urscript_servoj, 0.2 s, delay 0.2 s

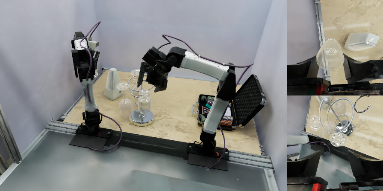R joints 87 81 95 -67 31 66, 78 25 296, 54 47 -70, 30 -88 -37, 87. L joints 30 90 87 -49 21 28, 365 464 223, 68 -1 -73, -9 -99 -7, 68. Camera -829 -173 859, 81 19 -55, 23 -97 0
servoj([1.5189, 1.4191, 1.6566, -1.1779, 0.5477, 1.1542]) # right
rq_move(1) # right
servoj([0.5286, 1.5663, 1.5160, -0.8476, 0.3610, 0.4974]) # left
rq_move(58) # left

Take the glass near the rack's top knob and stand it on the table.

servoj([1.6679, 1.5462, 1.6594, -1.3475, 0.8162, 1.3343]) # right
servoj([0.5310, 1.6014, 1.3423, -0.9032, 0.2438, 0.5328]) # left
rq_move(102) # left
